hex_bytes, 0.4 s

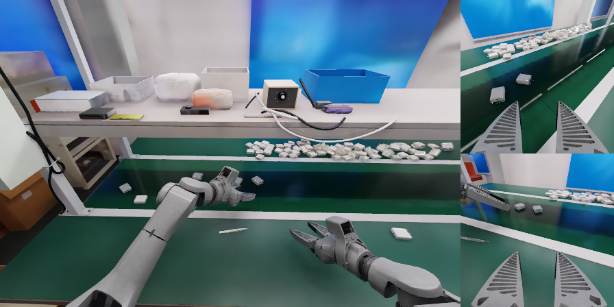R 255 594 420, -29 53 80, 94 0 34, 70. L 62 570 583, 55 57 61, 74 0 -67, 70. Base. Camera 658, 0 54 84, 100 1 0

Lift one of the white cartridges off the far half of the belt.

8008008008008008006978008008008008008006B38FE7C2800
